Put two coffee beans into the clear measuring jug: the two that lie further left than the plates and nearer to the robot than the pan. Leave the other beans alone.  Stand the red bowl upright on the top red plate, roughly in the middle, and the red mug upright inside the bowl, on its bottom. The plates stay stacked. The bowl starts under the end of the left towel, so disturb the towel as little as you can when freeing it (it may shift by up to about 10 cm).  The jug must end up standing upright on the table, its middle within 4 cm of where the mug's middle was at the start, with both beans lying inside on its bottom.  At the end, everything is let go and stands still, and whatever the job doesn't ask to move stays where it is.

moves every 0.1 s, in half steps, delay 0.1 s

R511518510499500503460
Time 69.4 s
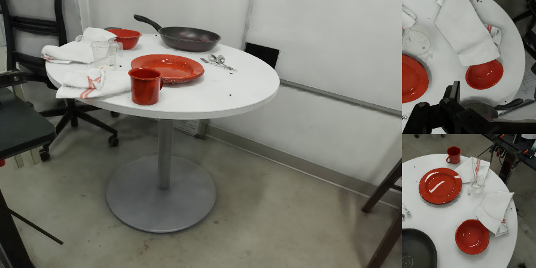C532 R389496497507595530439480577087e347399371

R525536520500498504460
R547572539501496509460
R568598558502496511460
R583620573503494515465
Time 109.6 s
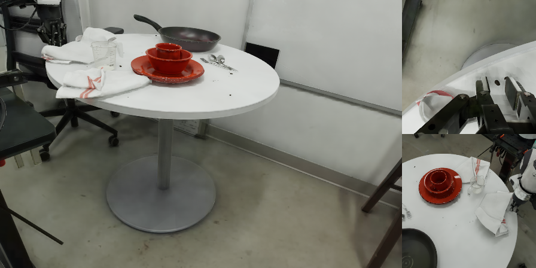C532 R372588504500600500525500597026e360433434

R499512503
R499510503500502500474
R499508503500502500474
R499506503500502500476
R499500498498500501485
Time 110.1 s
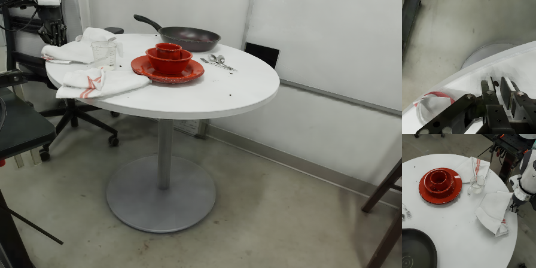C532 R372589504501600500525500597010e360434434

R499500498498500501494
R498500497498500501495
R498500497498500501495
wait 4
R498482497
R498464497
R498446497
R497428495
R496436491
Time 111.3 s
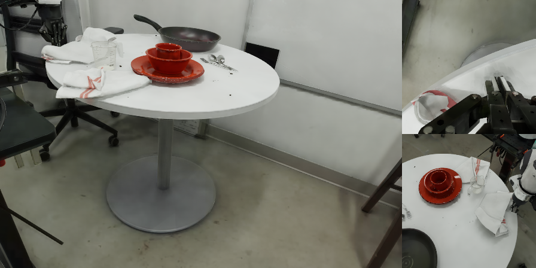C532 R372587505501600501526499597005e360433434

R497450485
R496466479
R495478474
R495482474
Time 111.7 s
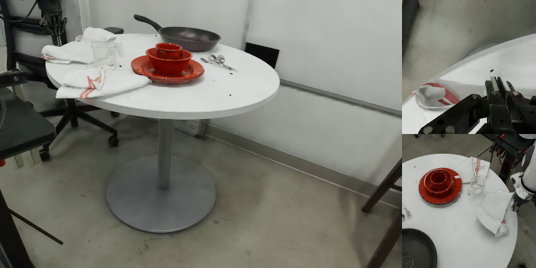C532 R372582507500600501526498597005e359430431

R496482476
R495482482
R497484488
R498490494
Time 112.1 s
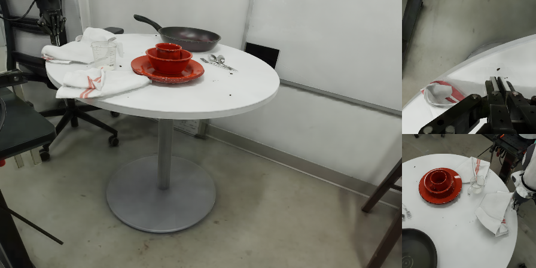C532 R372581504500600500526500597005e359428430

R499496498
hold
R499504503
R499506503
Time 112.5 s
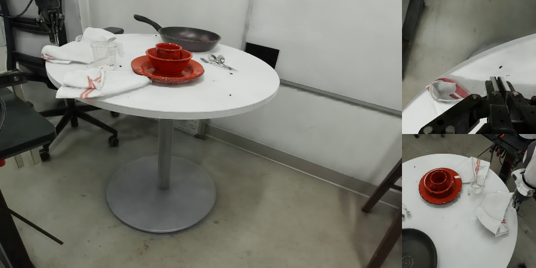C532 R372579503500600499526500597005e359427429

R499506503
R499506503
R499506503
R499506503
R499506503
R500504504
R500504504
R500502504
R502502506
R502502506
R502500506
R508476505502494499495
R514454500502486499495
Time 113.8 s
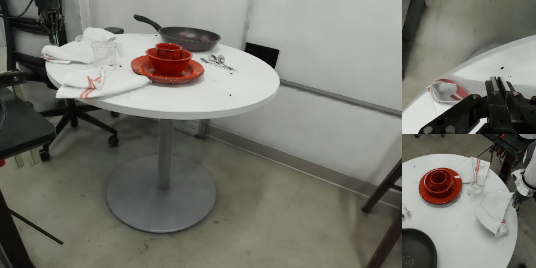C532 R371580503500600499525501597005e359427429

R549428480502474499495
R586406459500464500495
R620394435497458499495
R637390417497454499495
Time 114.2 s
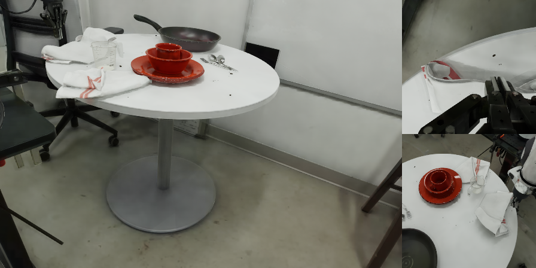C532 R378573504500600501512499599005e362424425

R636392408497452499495
R627396406497452499495
R621398408497450499495
R616400411497450499495
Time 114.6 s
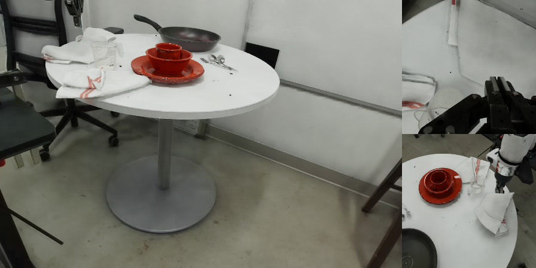C532 R401559495500600501489499599005e369416414

R617420412497448499495
R618440414497446499495
R586516430497460499495
R553582449497476502495
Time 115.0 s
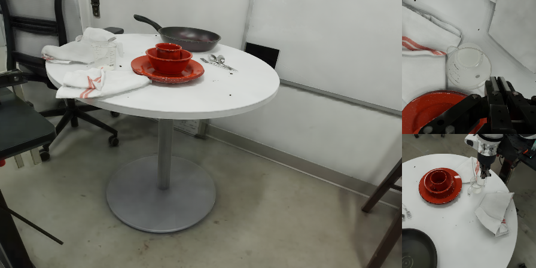C532 R421549485501600501465499594005e374411405

R517626470497488502495
R499648491500494500495
R497638502
R499616506
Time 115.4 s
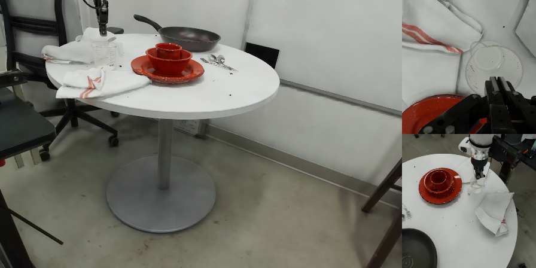C532 R425564479499600499458501591005e380416410

R507578510
R510548512
R510526512
R509514511
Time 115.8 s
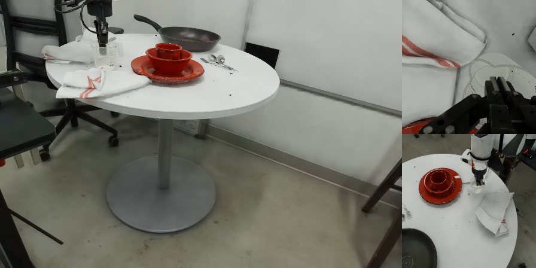C532 R424577479499600498458501591005e384424417

R508508509
R507506507
R506506506
R506504506
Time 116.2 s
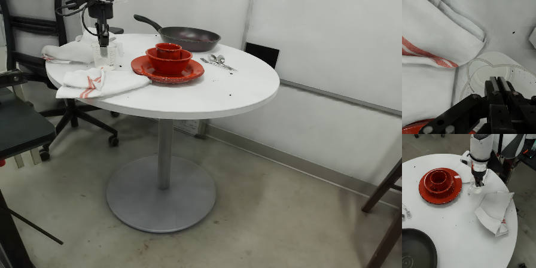C532 R425579479499600499458501591005e385425418

R506502506
R506502506
R506500506
R504502502
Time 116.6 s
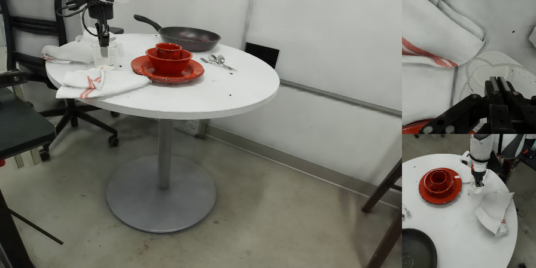C532 R425579480499600499458501591005e385426418

hold
hold
hold
hold
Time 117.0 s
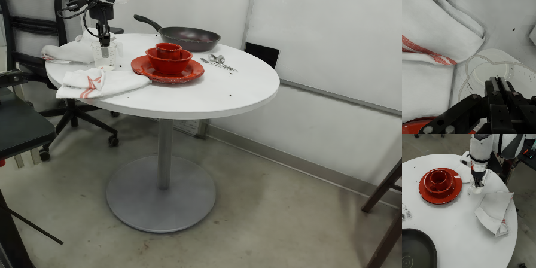C532 R425579480500600500457500590005e385426418

hold
hold
hold
hold
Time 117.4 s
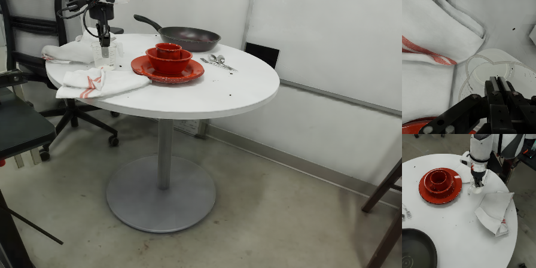C532 R425579480500600500457500590005e386426418

hold
hold
R501498497500500500514
R501498497500500500507
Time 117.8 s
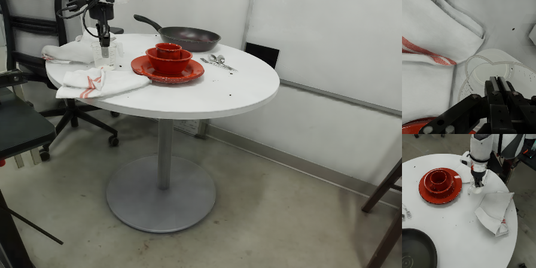C532 R425579480500600500458500591005e386426418

R501498497500500500507
hold
hold
hold
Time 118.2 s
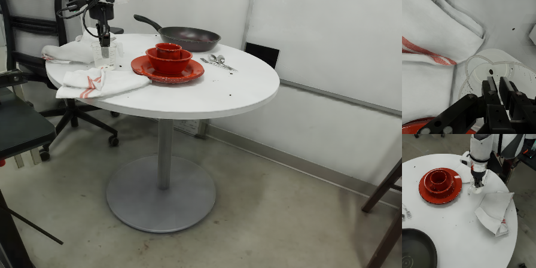C532 R425579480500600500458500591011e385425418

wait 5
R500478500
R500456500
R499416498503500501500
R497380495505500504500
R505388463508500509520
R513408432513498513520
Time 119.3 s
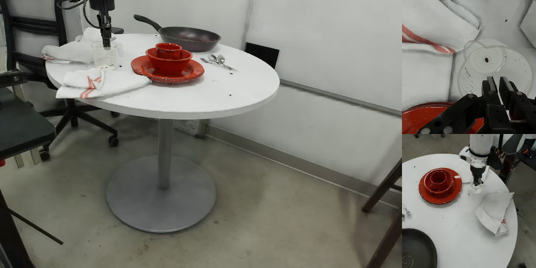C532 R427570481502600504458497591012e384421413

R514452422511498514518
R511486424509498511509
R500500455505498508500
R489504486506498506500
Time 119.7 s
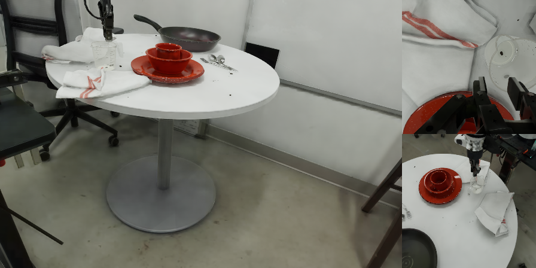C532 R431562471497600508459491591032e384414403

R484500505505498504500
R486496511
R490496511
R495496508
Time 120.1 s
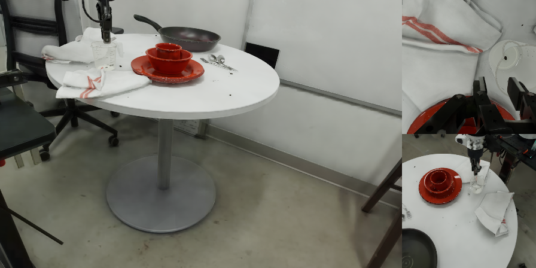C532 R430563469496600509458490590032e384414402

R497496507
R499496503
hold
hold
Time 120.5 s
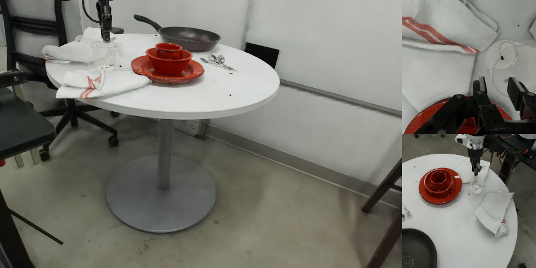C532 R430562470495599511458488590032e384414402

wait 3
R497520502
R495540503
R493566507
R492588510
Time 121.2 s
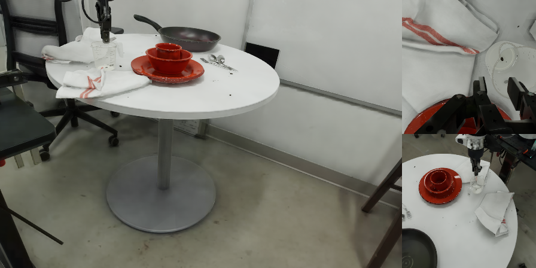C532 R429563470495599511458488590032e385414402

R496586512500500500490
R499574513500500500490
R505552516500500500483
R507536519500500500492
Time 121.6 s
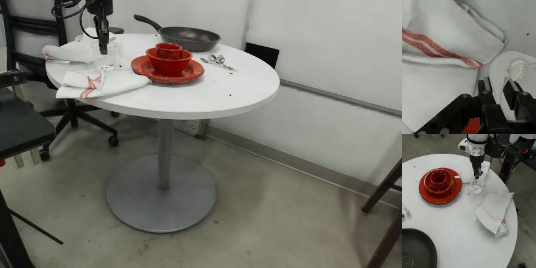C532 R427573469495599511458488590021e388419406

R510522520500498500487
R509518518499498498494
R508516516499498498495
R507516515
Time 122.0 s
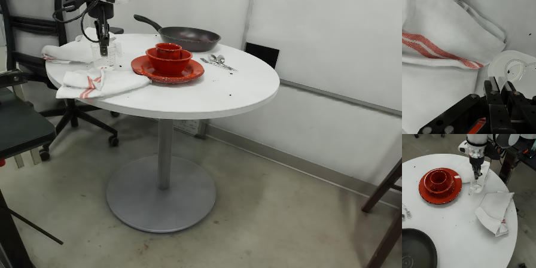C532 R427575470495599511458488590007e390420408

R509516513
R510516512
R511514510
R509512506
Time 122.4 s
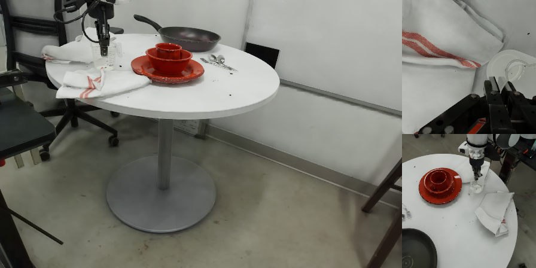C532 R428576471495599511458488590007e390421409

R507508503
hold
R502498499500500500492
R499496498500500500492
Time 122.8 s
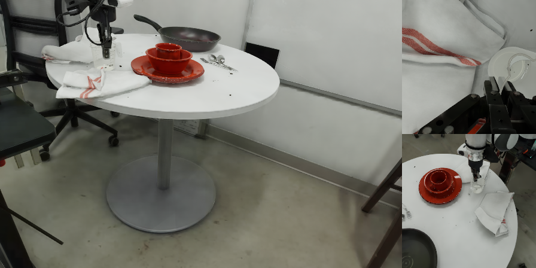C532 R429577472495599510458489590007e391423410

R498496497500500500493
R498496497
R498496497
R498496497
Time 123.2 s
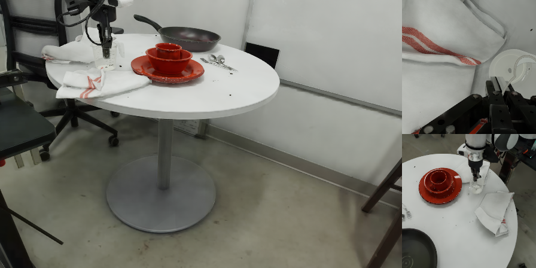C532 R429577472495599510457489590004e391423410

R498496497
R498496497
R498496497
R498496497
R498470497
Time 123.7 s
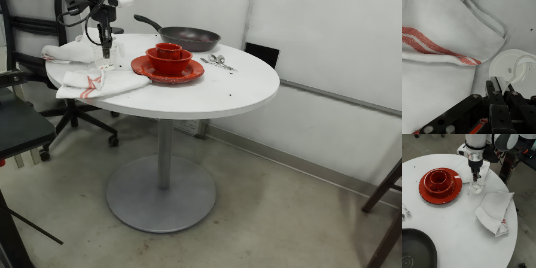C532 R429577472495599510457489590004e391422410

R496446498
R493422497
R490408495
R486428490
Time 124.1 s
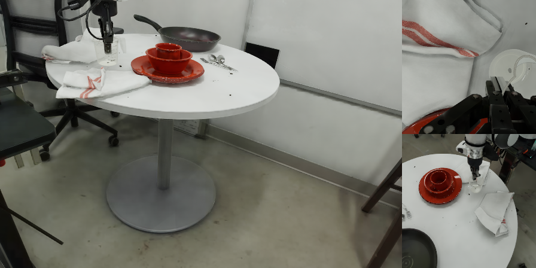C532 R430572473497599511458488590004e389420408

R485452488
R484478486
R485494488
R487500491
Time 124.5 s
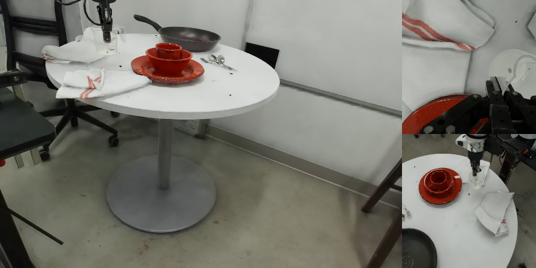C532 R430564472497599512458488590004e385415404

R490500492
R492498495
R496496498
R497496499
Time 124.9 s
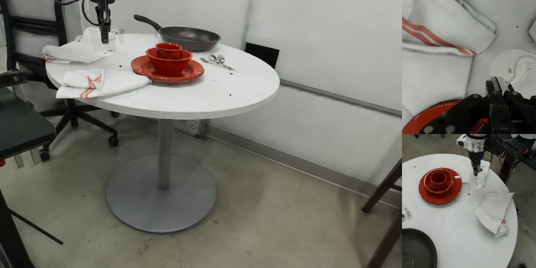C532 R429565471496599510458489590004e385415404

R500496500
hold
hold
hold
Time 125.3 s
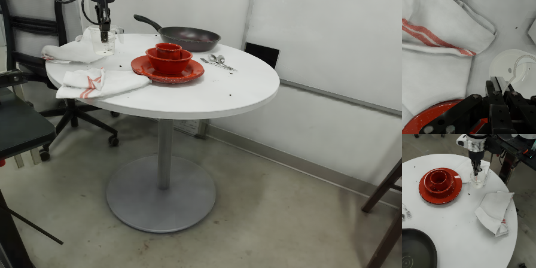C532 R429564471495599510458489590004e385415403

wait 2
R518498479
R533496459
R564492418
R588486389
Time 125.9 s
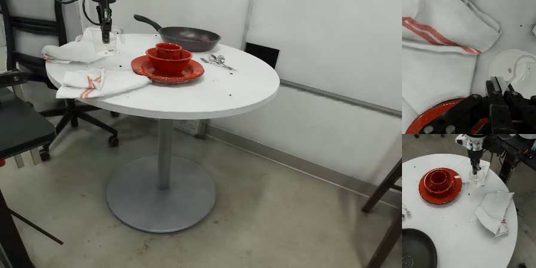C532 R431564468495599510458489590004e385414402

R602482367
R607480360
R605480361
R603480365
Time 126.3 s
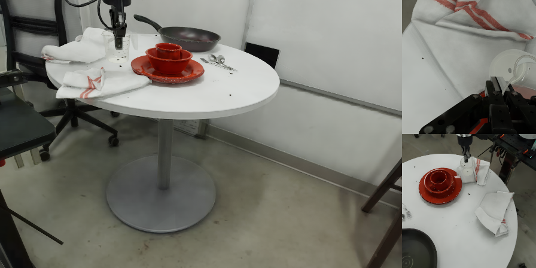C532 R447562448496600509458490590004e389413393

R604482369
R606482372
R599518391
R592554407
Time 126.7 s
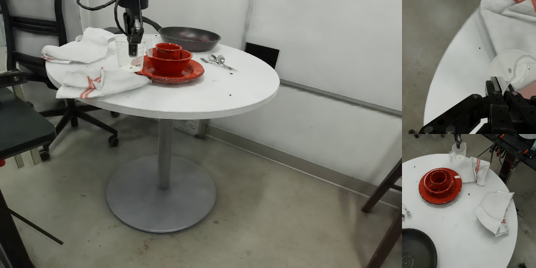C532 R462560426496600508458491590004e392412385

R565590449
R544616483
R531604508
R527582520
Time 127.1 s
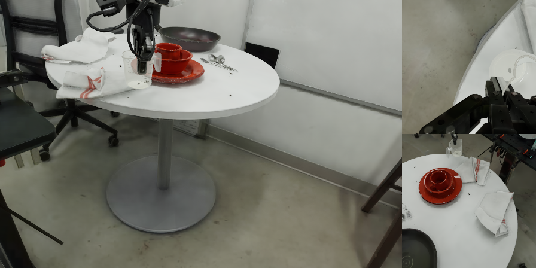C532 R469568414493599508458490590004e399416383

R527556520504500495496
R528536518506500494496
R527526516506500494496
R526522514505500492496
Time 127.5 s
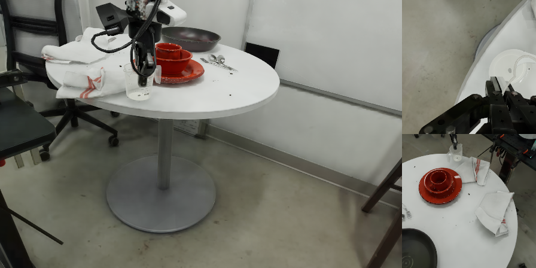C532 R469575415492599508458489590004e405421384

R525520513505500492496
R524520511503500493496
R521520510504500495496
R521518510504500495496
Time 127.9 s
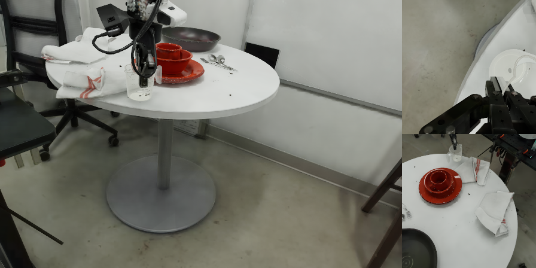C532 R470575415493599509458489590003e405422385

R521518510504500495496
R518518510
R513514509
R506508506
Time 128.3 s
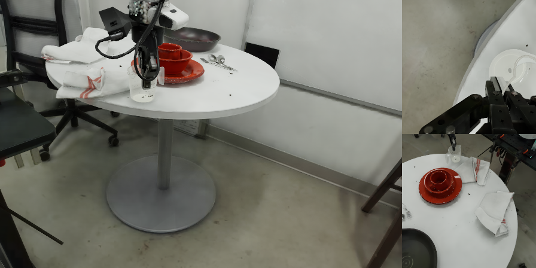C532 R472577416495599510458488590003e407423385

R502502503
hold
hold
hold
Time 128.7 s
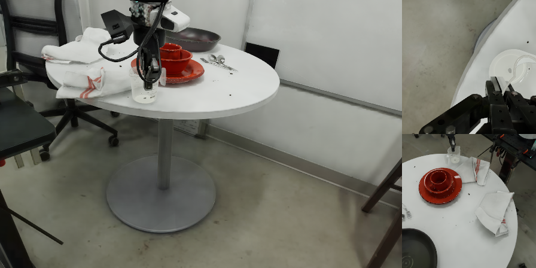C532 R473578417495599511458488590004e408424386

R498498497
R498498497
R498498497
R498498497
R498498497
R498498497
R498498497500500500518
R498498497500500500518
R498498497500500500518
R497498499500500500509
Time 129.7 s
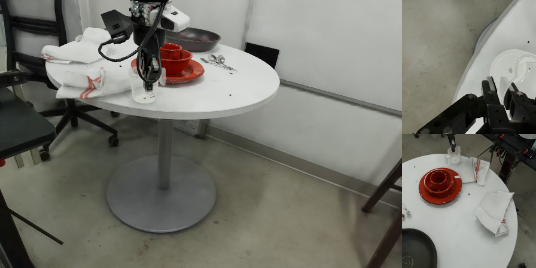C532 R473578417495599510458488590017e407424386

hold
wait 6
R501470497
R501442494
R497394499497510499500
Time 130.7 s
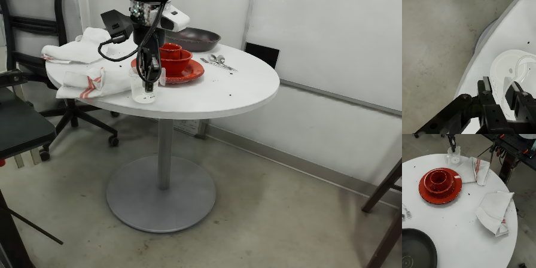C532 R473577417496599511458489590022e406423386

R491352504496520500500
R461364547492534503506
R435388587491542504506
R412452621489540505505
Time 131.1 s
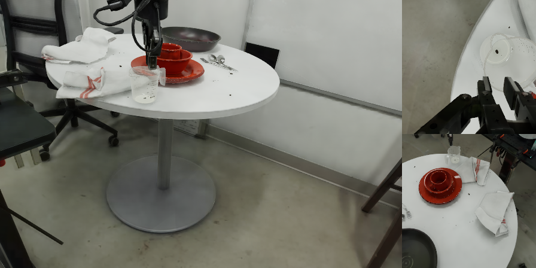C532 R473560421499599511467489594025e397415386

R403506634488536503500
R409544632488534503500
R424562630487534501500
R439570630487532499500
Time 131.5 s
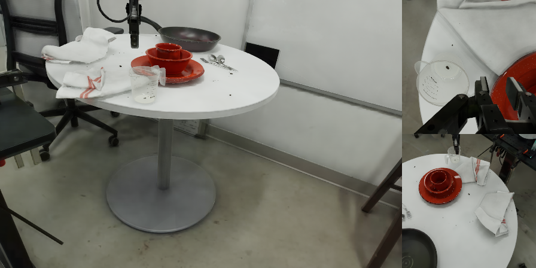C532 R457557444498600508484491598028e388412393

R447574636489532498500
R455574644491532497500
R458574649490532495500
R459574647490532495500
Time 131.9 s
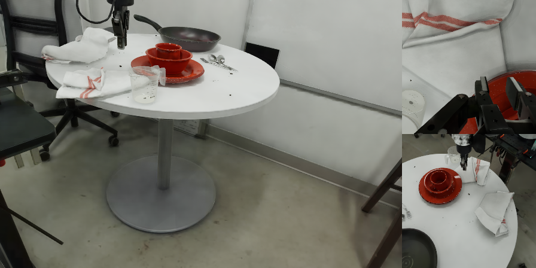C532 R444565464497600505499495600028e387417405

R461574646490532495500
R476564618491526497500
R489554590491520497500
R510540548491514497500
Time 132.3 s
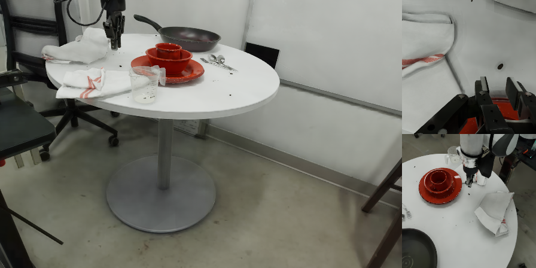C532 R433573485499600504512496599028e384425418

R520526520490510499500
R523516502490506499500
R521510496490504499500
R517510496493504500500
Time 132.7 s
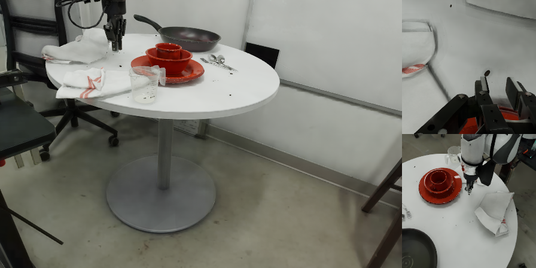C532 R433576490500600503516497599028e384429422

R512510497493502500500
R511510498493502500500
R509510499
R506506501
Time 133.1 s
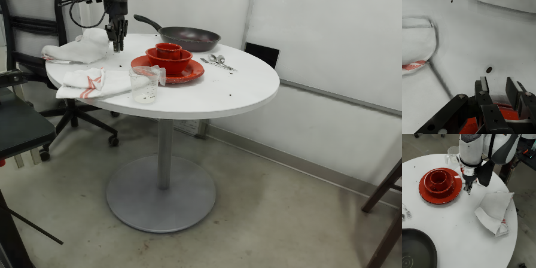C532 R435576489500600501517499599028e385430422

R503504501
hold
hold
R499496498
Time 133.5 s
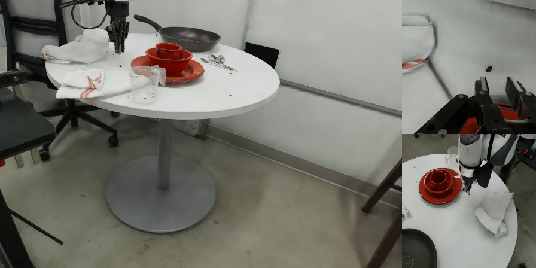C532 R435577490500600499517501598028e385431424

R499496498
R499496498
R499496498
R499496498
R499496498
R499496498
R496512498
R496530498
R495550496
R495568496
R498566501
R504558509
R505542516506500498500
